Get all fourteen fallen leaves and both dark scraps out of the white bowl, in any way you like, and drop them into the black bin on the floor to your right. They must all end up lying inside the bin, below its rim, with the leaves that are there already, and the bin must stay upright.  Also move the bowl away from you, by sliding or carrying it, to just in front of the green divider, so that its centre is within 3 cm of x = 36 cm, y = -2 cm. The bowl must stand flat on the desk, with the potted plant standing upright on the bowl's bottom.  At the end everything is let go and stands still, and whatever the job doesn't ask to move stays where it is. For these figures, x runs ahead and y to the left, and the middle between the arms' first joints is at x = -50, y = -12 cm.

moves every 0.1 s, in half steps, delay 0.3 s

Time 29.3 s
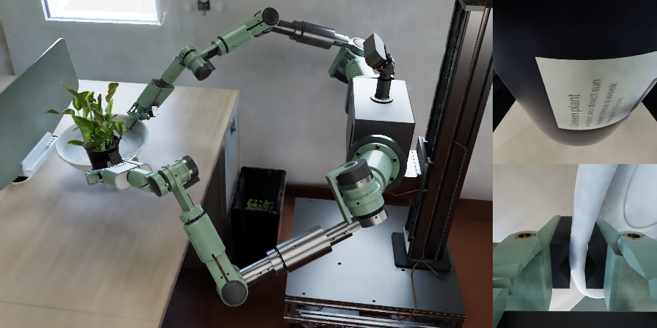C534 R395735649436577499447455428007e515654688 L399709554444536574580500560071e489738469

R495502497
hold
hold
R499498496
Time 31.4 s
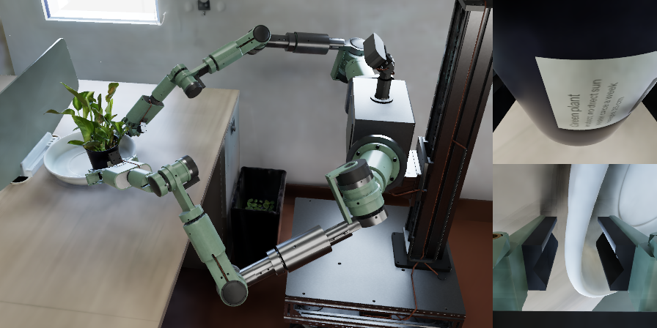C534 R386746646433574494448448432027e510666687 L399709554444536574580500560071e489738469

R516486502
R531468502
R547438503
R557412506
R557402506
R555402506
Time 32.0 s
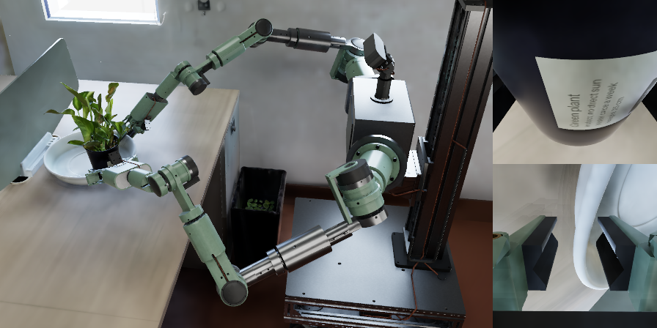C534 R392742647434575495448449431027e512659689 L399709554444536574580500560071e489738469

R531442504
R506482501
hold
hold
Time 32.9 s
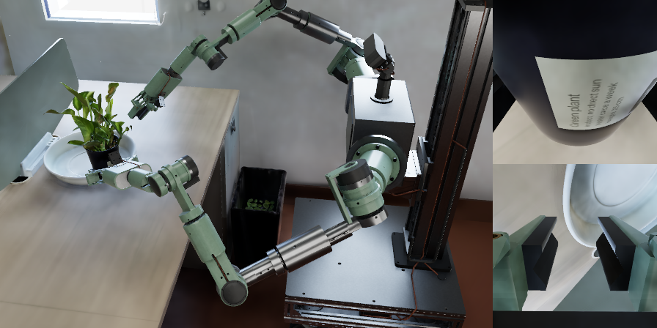C534 R403722647433574494449449431027e522641694 L399709555444536575580500560071e488739471

L408550617509494493490e468504602
L407562637505494495490e468502616
L417570654502494498490e476496625
L432574658498496500490e482492626
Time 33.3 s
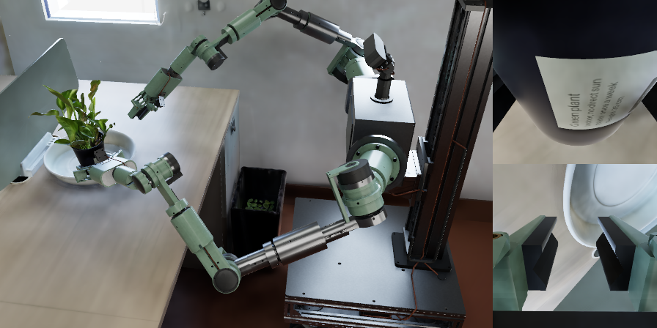C534 R403722647433574494449449431027e522641694 L384715570443533575578492563071e484740484

L452572655492498503490e490486623
L473562644491498505490e498484611
L488550623491500507490e504486594
L495536592491502507490e504488570
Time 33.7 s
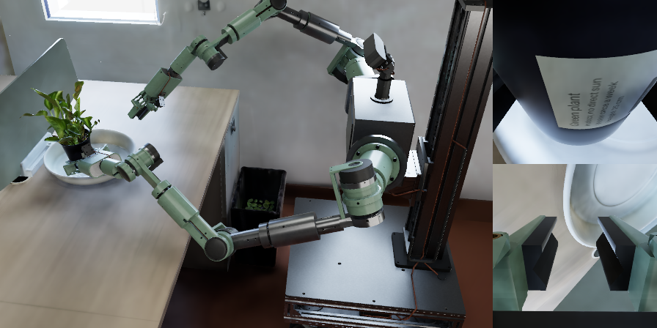C534 R403722647433574494449449431027e522641694 L367732601440535572575491566071e479739509

L500518553495500505490e504490542
L501504520e502498514
hold
hold
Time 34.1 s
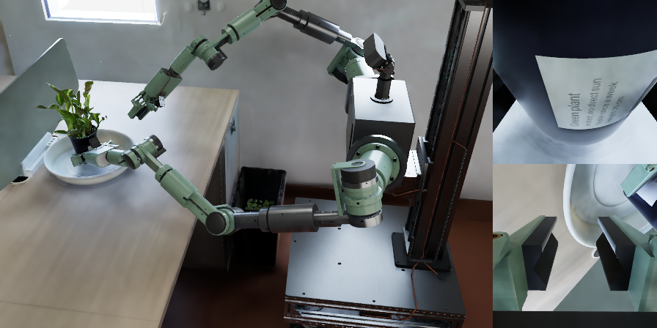C534 R403722647433574494449449431027e522641694 L364742625438537570575499566071e479736527

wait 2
L500512500
L498524500
L500528500
L500520498
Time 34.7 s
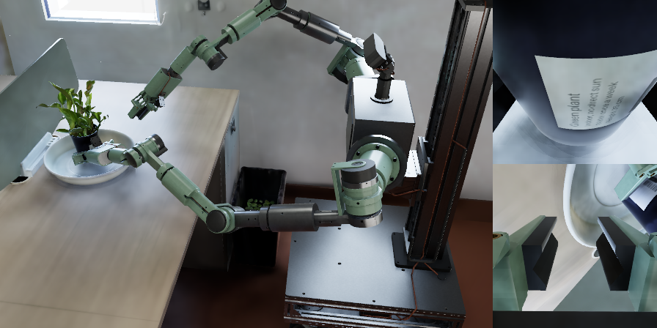C534 R403722647433574494449449431027e522641694 L364743626438536570575500567071e479736529

L500510500500500500514
L500504500500500500505
L502502500500500500505
hold
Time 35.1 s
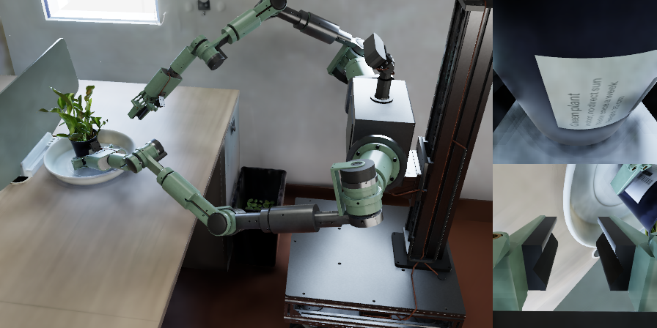C534 R403722647433574494449449431027e522641694 L363747625437536569574501567071e480738528

hold
hold
hold
L502506498
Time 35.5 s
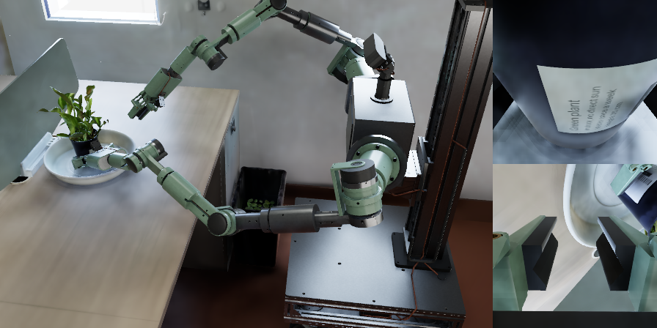C534 R403722647433574494449449431027e522641694 L364746626437535569574500567073e480738528

L505510495
L512506486
L517502479
L515502480
L515494482
L517486479
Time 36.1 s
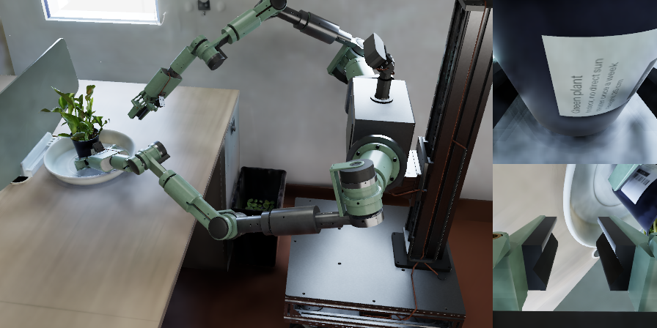C534 R403722647433574494449449431027e522641694 L366747625438535570575500566073e481741526

L531472463
L543460449
L548454440
L551448436
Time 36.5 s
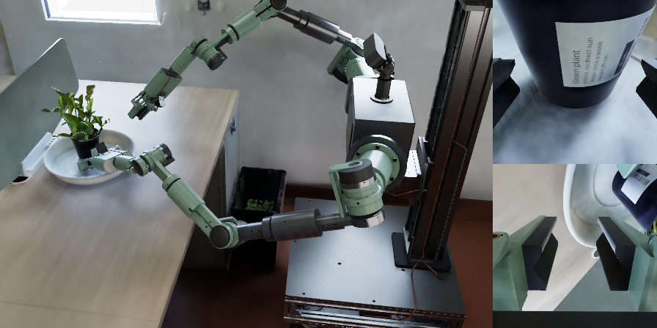C534 R403722647433574494449449431027e522641694 L370744620438535570575500566073e482744521

L546456443
L539464452
L520484473
L503498493
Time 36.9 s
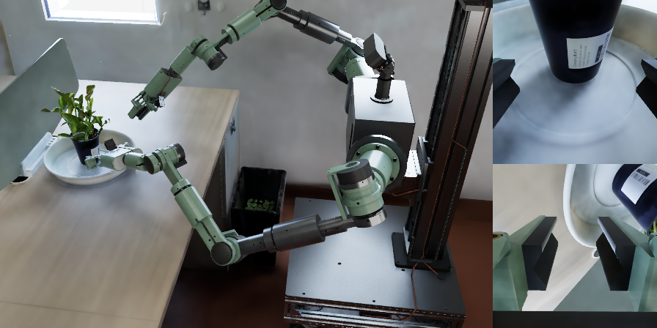C534 R403722647433574494449449431027e522641694 L381734608438535570575500566073e483747509

hold
hold
hold
hold
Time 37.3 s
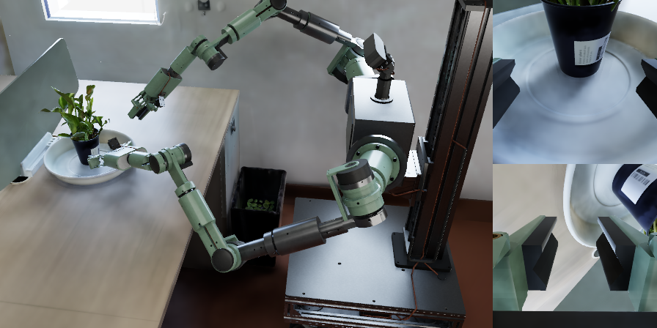C534 R403722647433574494449449431027e522641694 L384729602437535570574501567073e483748505

hold
hold
hold
hold
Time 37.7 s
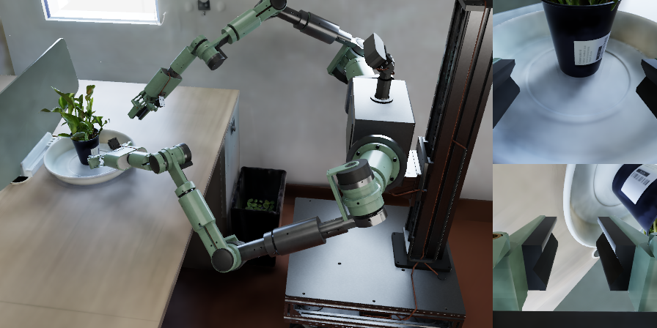C534 R403722647433574494449449431027e522641694 L384729602437535570574501567073e483748505

hold
hold
hold
hold
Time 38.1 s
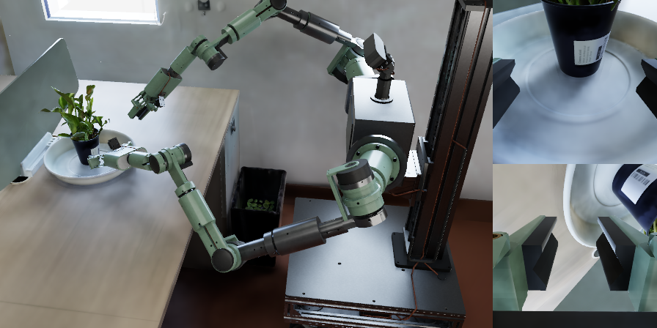C534 R403722647433574494449449431027e522641694 L384730602437535570574501567073e483748505

hold
hold
hold
hold
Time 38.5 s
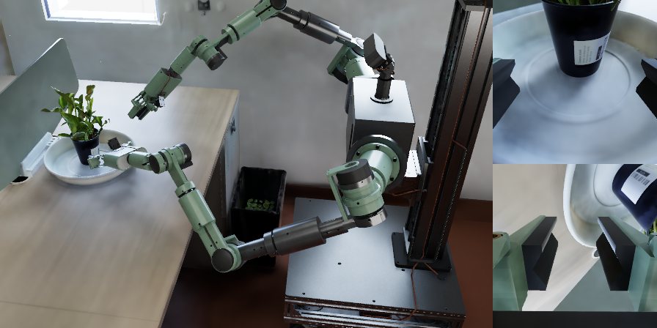C534 R403722647433574494449449431027e522641694 L384730602437535570574501567073e483748505

done
